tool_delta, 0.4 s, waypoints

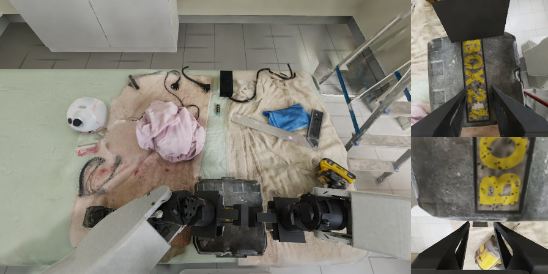R 194 616 46, -17 99 -1, 2 2 100, 47. L 45 578 58, 49 87 1, -9 5 -99, 46. Camera 678, 1 89 46, 100 -1 0

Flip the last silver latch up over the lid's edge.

R478500507499522500501 L473504512499493497499
